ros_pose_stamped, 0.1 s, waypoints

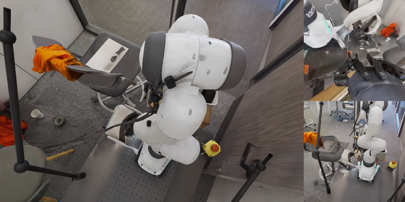R 192 189 287, -66 21 -72, 28 96 2, 41. Camera -97 3 1165, 31 17 -93, 48 -88 0
pose: {position: {x: 0.1920, y: 0.1893, z: 0.2867}, orientation: {x: -0.128, y: -0.918, z: -0.063, w: 0.369}}
gripper: {position: 0.0407}

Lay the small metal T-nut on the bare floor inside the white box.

pose: {position: {x: 0.1616, y: 0.2118, z: 0.2676}, orientation: {x: -0.154, y: -0.914, z: -0.074, w: 0.369}}
